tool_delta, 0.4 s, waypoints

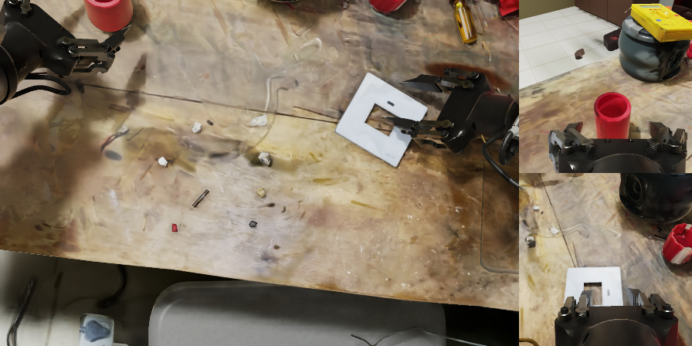R 275 823 174, -50 82 28, 49 1 87, 48. L -87 785 270, 48 64 60, 78 0 -63, 88. Camera 847, 12 99 10, 99 -12 0

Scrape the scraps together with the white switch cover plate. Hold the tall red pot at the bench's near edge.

R497502507500500500499 L499499515500500500500
